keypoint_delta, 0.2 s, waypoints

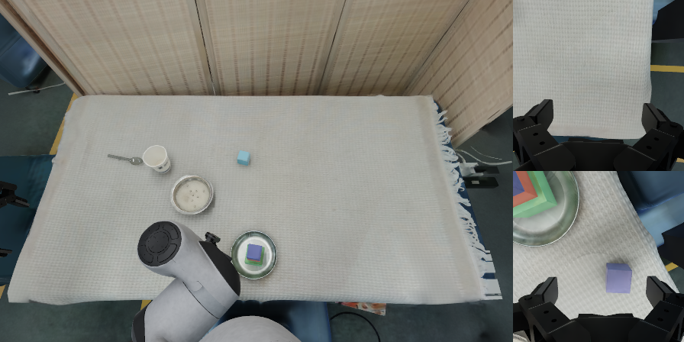R -142 748 68, 2 100 0, -52 1 -86, 85. L -481 541 118, 2 100 2, -5 2 -100, 85. Camera 858, 0 91 40, 100 0 0

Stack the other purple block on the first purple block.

R479517497498501494495499507 L501500499499500501499500501
